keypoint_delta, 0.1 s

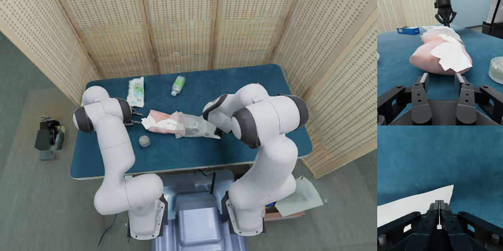R 141 1149 567, -27 96 -1, 6 0 -100, 1. L -329 1150 667, 96 25 -10, -13 10 -99, 41. Camera 1194, -2 88 47, 100 2 0

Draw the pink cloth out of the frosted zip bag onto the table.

R501506499502500494502499503 L516502500496504460506496539
